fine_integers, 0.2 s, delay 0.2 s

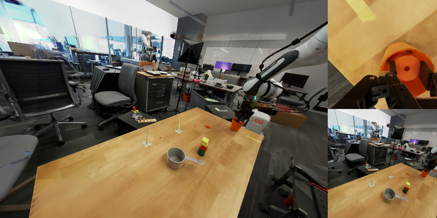R 502 -354 93, -2 1 -100, 58 81 0, 36. Camera 385 557 452, 66 -61 -44, -63 -77 12
50167,-35445,9324,-9497,-29696,-123,3601

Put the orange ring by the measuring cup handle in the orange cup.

51166,-35983,7703,-9429,-29939,-47,499
